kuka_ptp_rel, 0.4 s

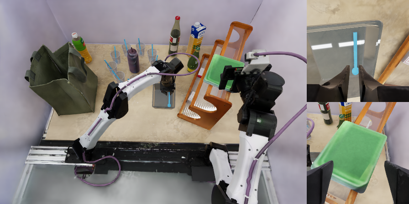R joints -15 43 68 -38 -13 -8, 254 -335 369, 97 -3 -24, 0 -100 9, 90. L joints -48 145 138 -65 -6 -48, 353 -108 61, 28 -16 -95, -2 -99 16, 15. Camera -144 -34 890, 46 1 -89, 2 -100 0

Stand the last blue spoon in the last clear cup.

L: PTP_REL {A1 -0.04, A2 -0.36, A3 -0.86, A4 0.58, A5 -0.23, A6 -0.13}
L: GRIP(14.4)
